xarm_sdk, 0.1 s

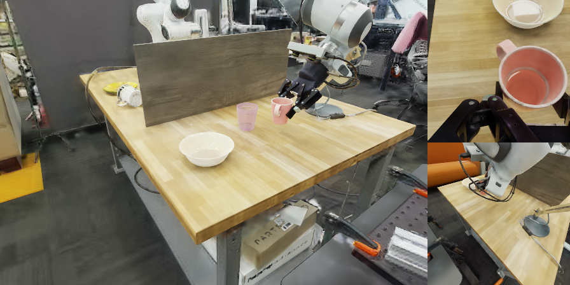R 506 -48 115, 12 70 -70, 99 -17 0, 56. Camera 13 547 421, 72 -50 -48, -58 -82 -2
arm.set_servo_cartesian([506.3, -48.2, 115.5, 179.8, -45.4, 80.5])
arm.set_gripper_position(538)

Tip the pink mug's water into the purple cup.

arm.set_servo_cartesian([525.3, -61.4, 125.4, 180.2, -45.0, 66.8])
arm.set_gripper_position(156)
